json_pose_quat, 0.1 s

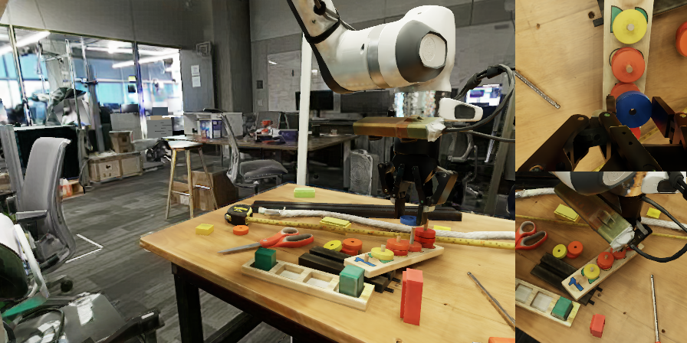R 629 -63 85, -8 -2 -100, 16 99 -3, 35. Camera 63 -305 298, 63 74 -22, 76 -65 -3
{"arm": {"position": [0.629, -0.063, 0.085], "rotation": [0.041, -0.082, -0.996, 0.014], "gripper": 0.035}}

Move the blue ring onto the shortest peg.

{"arm": {"position": [0.573, -0.055, 0.087], "rotation": [0.052, -0.082, -0.995, 0.014], "gripper": 0.000}}
